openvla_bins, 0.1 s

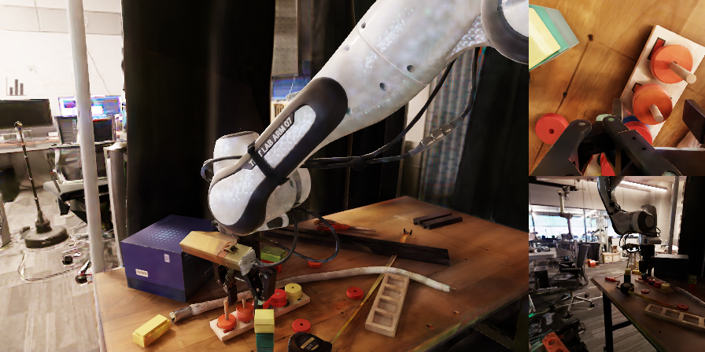R -39 258 691, 3 97 25, -83 -12 55, 56. Camera 461, -3 -97 -25

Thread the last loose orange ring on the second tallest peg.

129 120 127 128 128 128 171
